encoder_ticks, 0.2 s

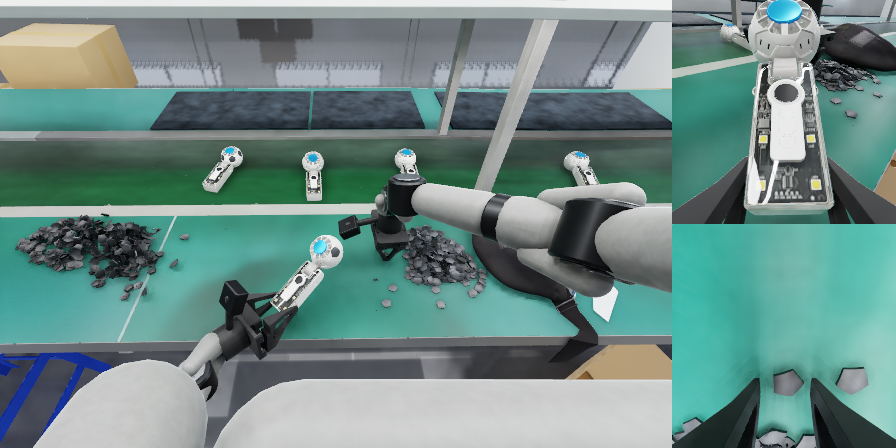R joints -44 10 -61 -61 -27 35 -66, 558 -59 14, 0 -1 -100, 100 8 -1, 31. L joints 44 42 10 -123 28 -12 -43, 391 154 61, 67 -74 -10, -73 -67 11, 45. Torso joints 601. Base. Camera 61 60 615, 70 0 -72, 0 -100 1
1543,2156,1355,1352,1745,2444,1300,31,2552,2528,2164,651,2363,1912,1554,45,601,0,0,2048

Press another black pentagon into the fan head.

1547,2152,1357,1359,1742,2441,1302,32,2552,2542,2165,645,2369,1914,1561,0,601,0,0,2048
